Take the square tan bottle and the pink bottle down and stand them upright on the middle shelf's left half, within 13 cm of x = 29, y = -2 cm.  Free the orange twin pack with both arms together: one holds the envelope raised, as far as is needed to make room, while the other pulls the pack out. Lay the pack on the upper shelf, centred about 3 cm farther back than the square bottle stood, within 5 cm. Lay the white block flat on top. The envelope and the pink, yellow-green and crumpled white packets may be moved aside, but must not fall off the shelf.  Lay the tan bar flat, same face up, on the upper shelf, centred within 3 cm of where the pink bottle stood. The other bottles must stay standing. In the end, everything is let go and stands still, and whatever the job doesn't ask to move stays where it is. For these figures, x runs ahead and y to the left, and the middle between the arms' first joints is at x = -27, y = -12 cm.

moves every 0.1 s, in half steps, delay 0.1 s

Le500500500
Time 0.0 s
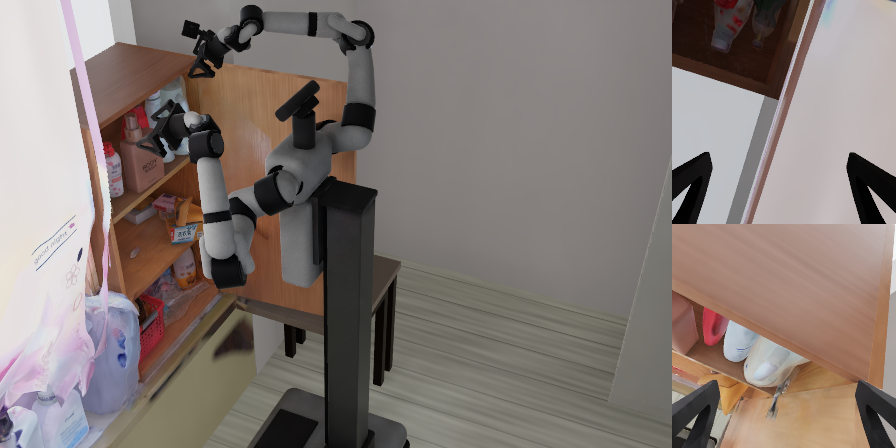C535 R398746796426562528506465593089e513721781 L383744694413534537473530409089e438796625

L495496498e498498501
L489496500e494496501
L486494504502502499500e490494502
L480492505e486492502
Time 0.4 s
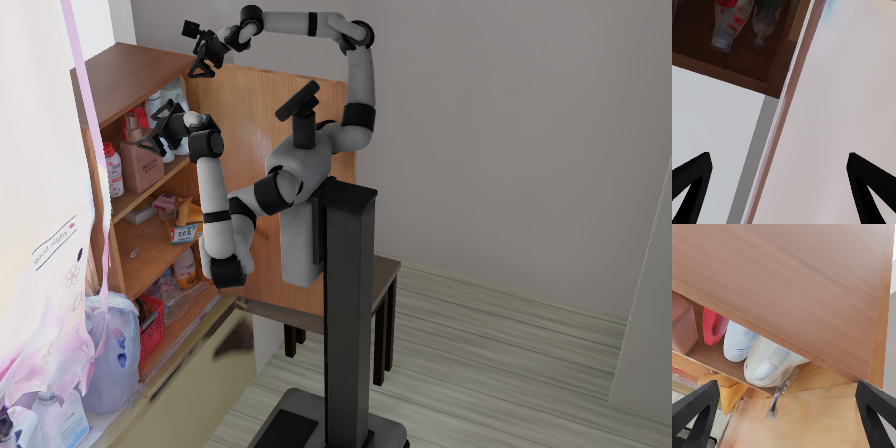C535 R398746796426562528506465593089e513721781 L382744694413534537473530409089e437795626

L480488509504504498500e484490503
L478488514e482486504
L476486515504504498500e479484503
L473484519504504498500e476482504
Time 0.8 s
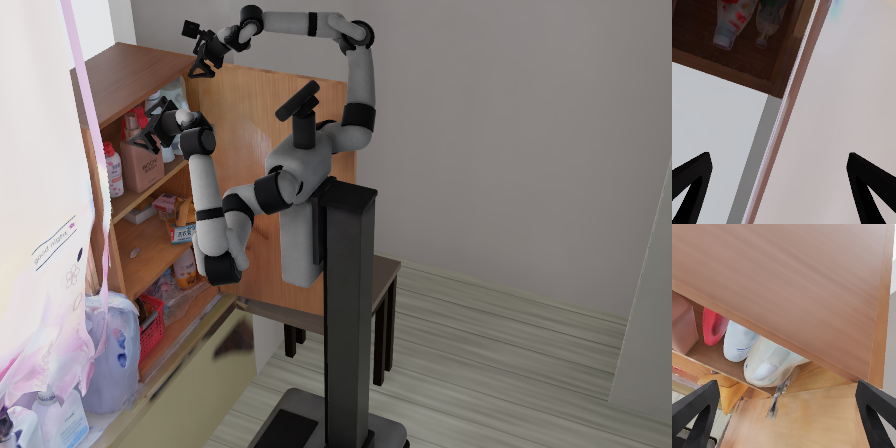C535 R398746796426562528506465593089e513721781 L378743696415535539471532410089e434793626

L472482521504506498500e474478505
L472480526503506501500e474476505
L472478526503506501500e475472507
L471478528502506499500e475468507
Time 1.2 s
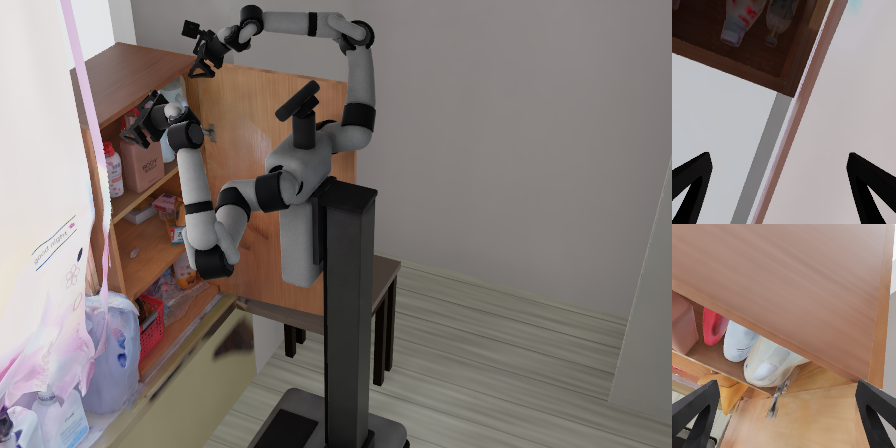C535 R398746796426562528506465593089e513721781 L373741700417535543468534412089e429790627

L472476530502506499500e473464508
L474474534502506499500e473462508
L475472538502506499500e475460509
L478472539500506500500e478456510
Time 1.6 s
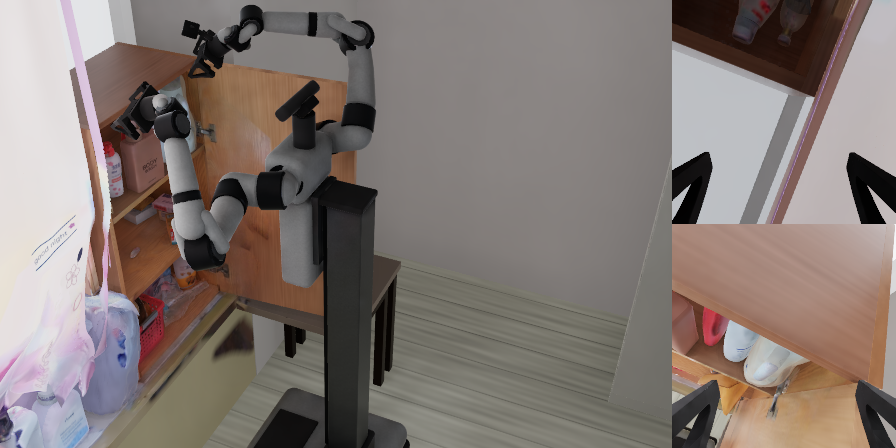C535 R398746796426562528506465593089e513721781 L366737707421537548465536414089e424782629

L480474538498506501500e480454509
L481474541498506501500e484452509
L484474542498506501500e487450510
L488474541496506502500e491450509
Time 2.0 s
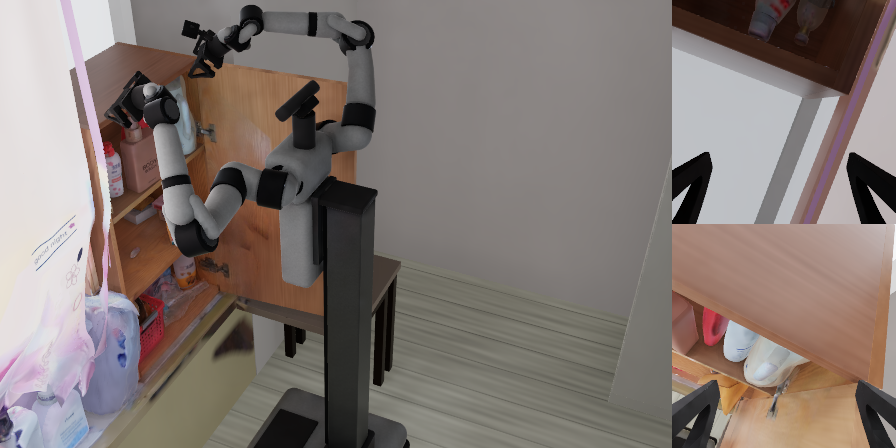C535 R398746796426562528506465593089e513721781 L362734714423539551462535415089e420775630

L490476540496506502500e493448510
L494476540497506503500e500448509
L498480538495504504500e503448507
L499482536495504502500e508446507
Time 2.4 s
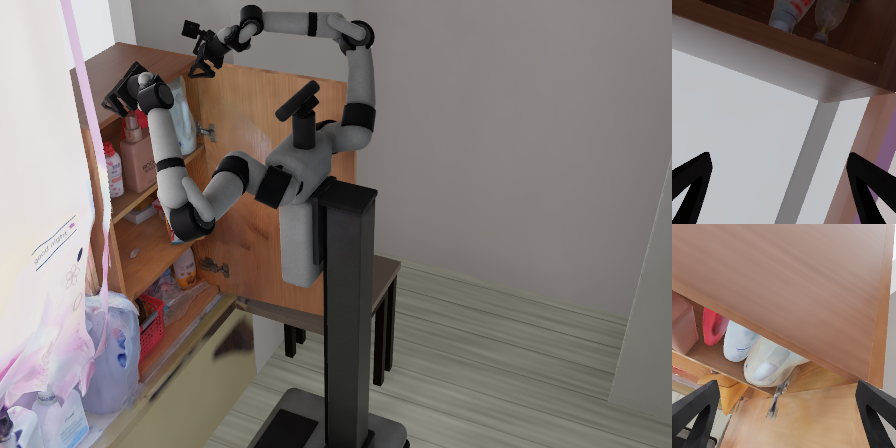C535 R398746796426562528506465593089e513721781 L360732722426542553458533416089e419765632

L502486534495504502500e510446508
L505484531495502504500e516448506
L509488529494502505500e520448506
L509492525494502505500e525450506
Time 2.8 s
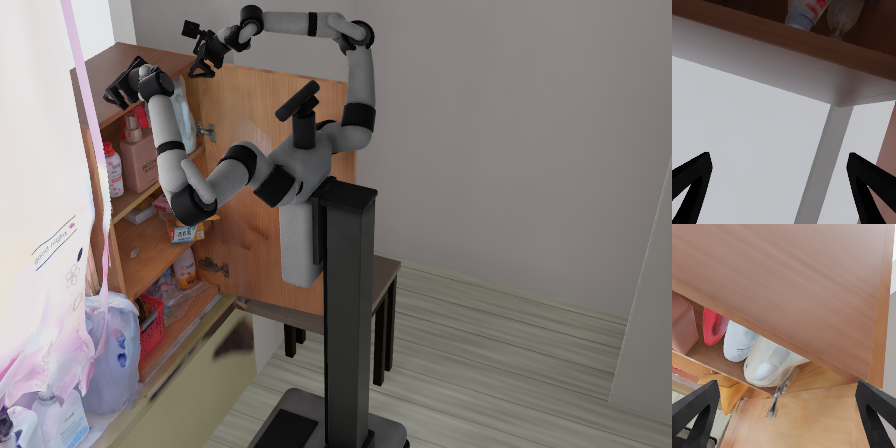C535 R398746796426562528506465593089e513721781 L360732729428544553455529415089e421755634

L512492521494502505500e528454505
L514496516494502505500e532456503
L517500512494502505500e536460501
L517500508494500505500e539464500
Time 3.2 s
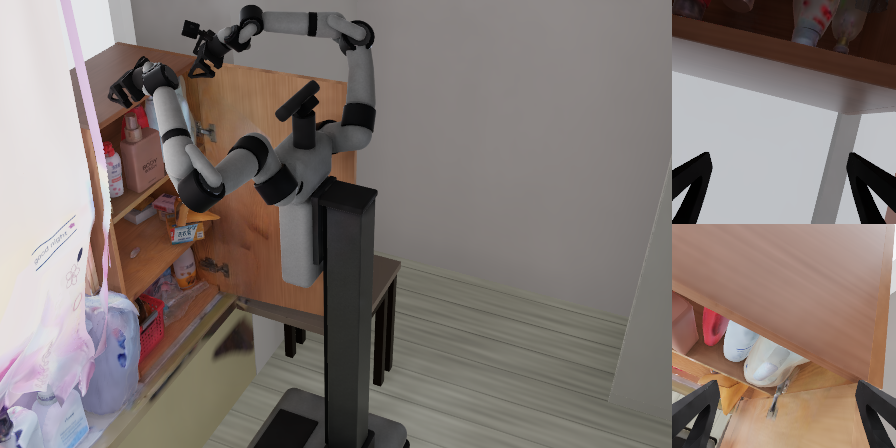C535 R398746796426562528506465593089e513721781 L362734734429547552453524415089e426747635

L515506504494500505500e542468501
L519506503494500507500e543472498
L521506497496500506500e547476496
L520512495496500506500e547480496
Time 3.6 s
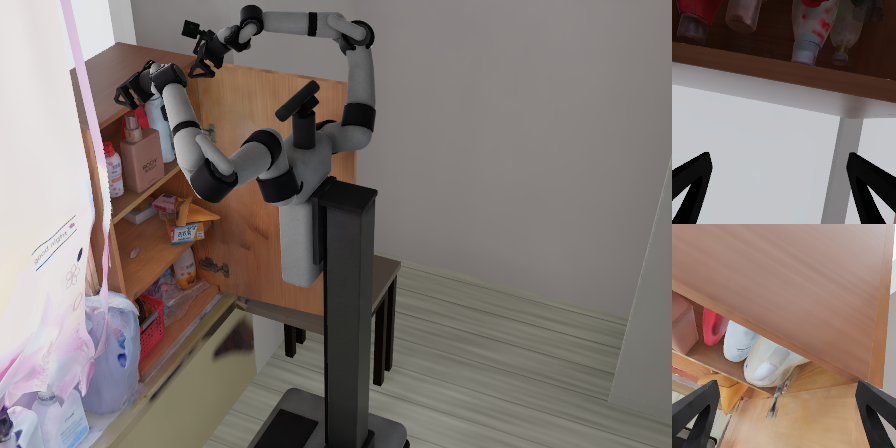C535 R398746796426562528506465593089e513721781 L366738735429549550452518414089e435741635

L518514492496498506500e547484496
L520516491496498506500e546488495
L521516488496500506500e546492495
L520518486e548496494
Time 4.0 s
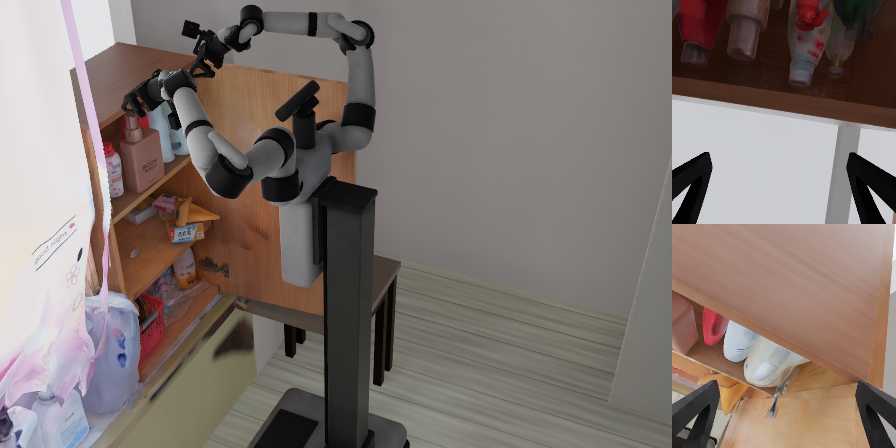C535 R398746796426562528506465593089e513721781 L369743734428550549452515414089e442738634

L519522485497500503500e545498493
L519520485e543502494
L519520485498500505500e542504492
L517522484e541508493
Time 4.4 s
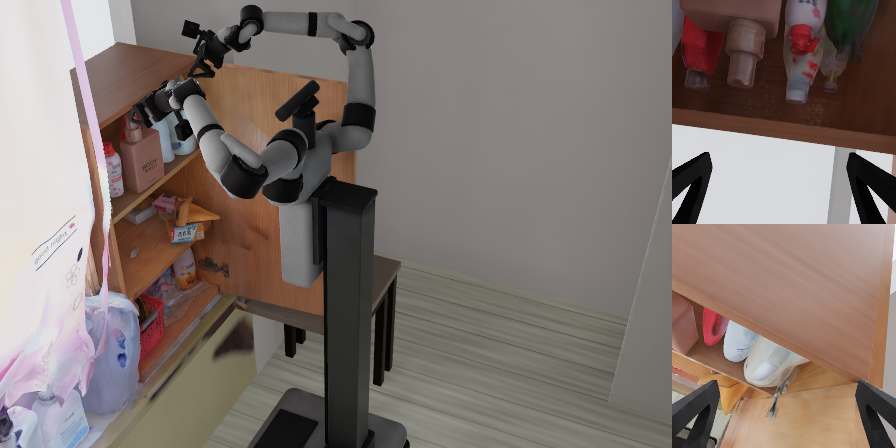C535 R398746796426562528506465593089e513721781 L373750731428551547451512414089e450738633

L518522485e538510492
L515522484500500504500e536512492
L513522485e532512492
L513520485e530512493
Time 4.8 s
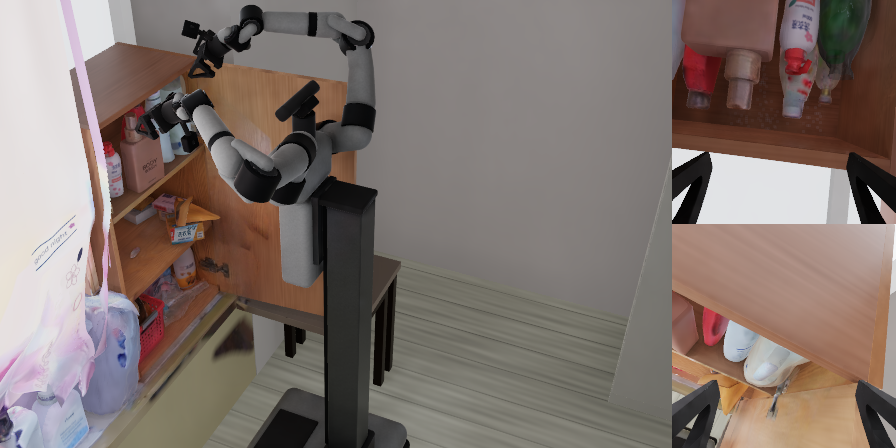C535 R398746796426562528506465593089e513721781 L377757728428551547451510414089e457740631

L512518488502502504500e528514494
L510520489e524514496
L508516490e520512495
L507512492e518512496
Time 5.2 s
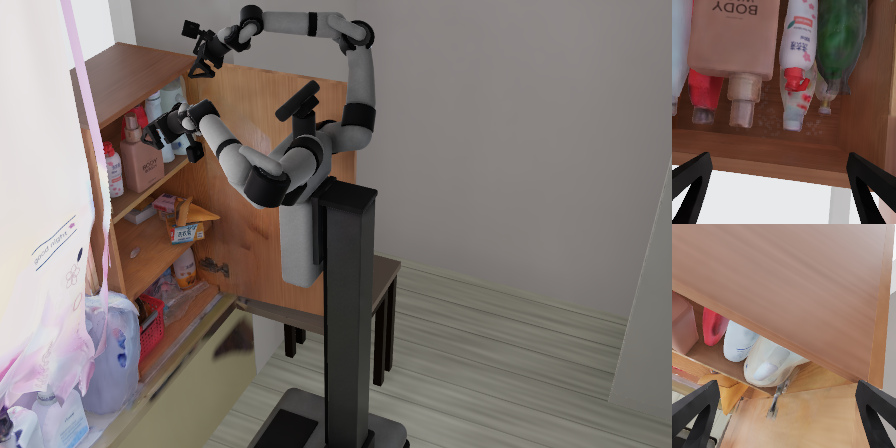C535 R398746796426562528506465593089e513721781 L380762727428551548450510414089e462743630

L507514492501500502500e516510497
L506512493e512508497
L502504495e510506498
L500506496e506506499
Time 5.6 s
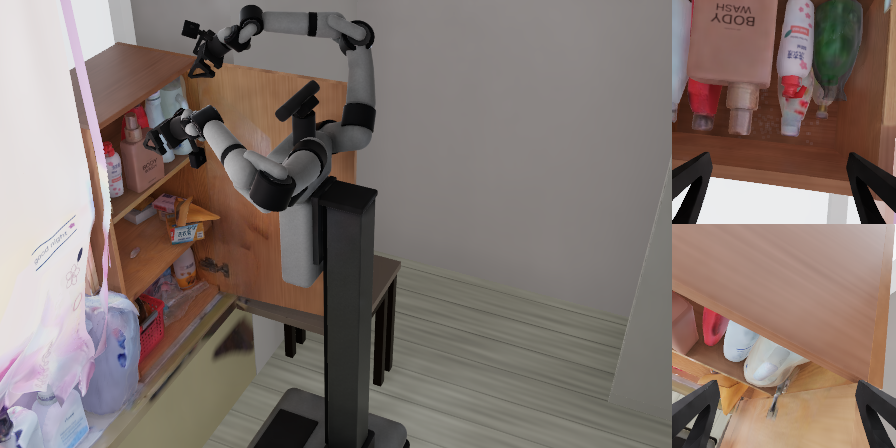C535 R398746796426562528506465593089e513721781 L382765725428551548449509414089e465745629

L498502496e504504500
L497496499e502500499
hold
L495500498
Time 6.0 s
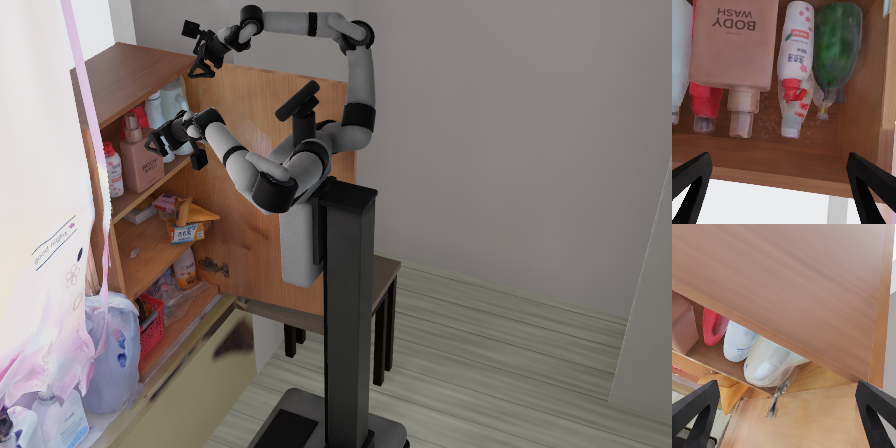C535 R398746796426562528506465593089e513721781 L383766725428550548449509414089e466745629

L495500498
L495498498
hold
hold
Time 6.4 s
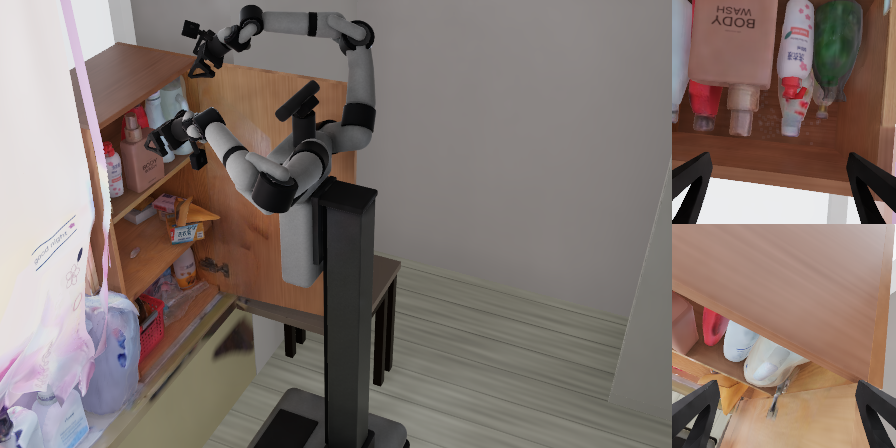C535 R398746796426562528506465593089e513721781 L382766725428550548449509414089e465745629

L492558506503490497483
L483614512508478494483
L490658516509474485473
L486644517508474490483
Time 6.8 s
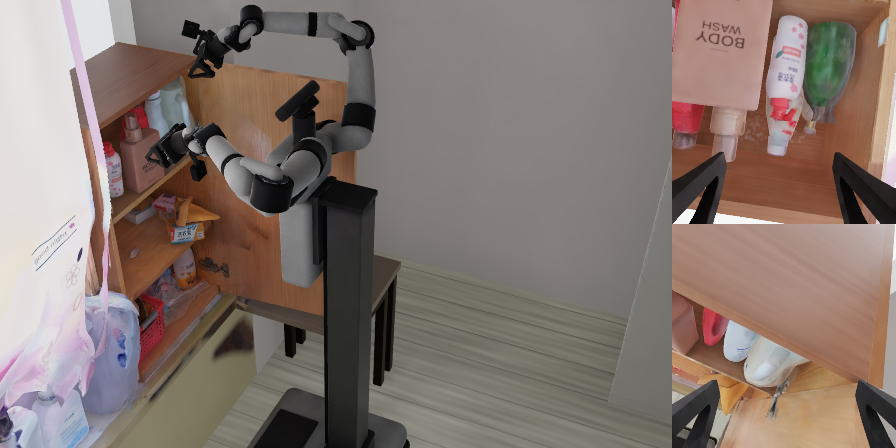C535 R398746796426562528506465593089e513721781 L379783726424549542461517409063e460745631

L484638518510474489475
L491644519511476486486
L492634521515476484484e361486572
L492634521516474482492e350510581
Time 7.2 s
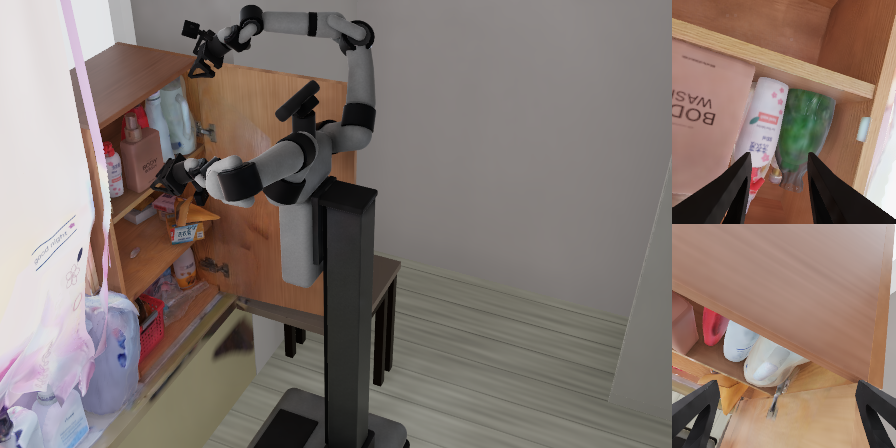C535 R398746796426562528506465593089e513721781 L375805729420550533478527406035e443744637

L487628519518474481487
L493632523520476480492
L491630519521474479487
L493628523521474479492
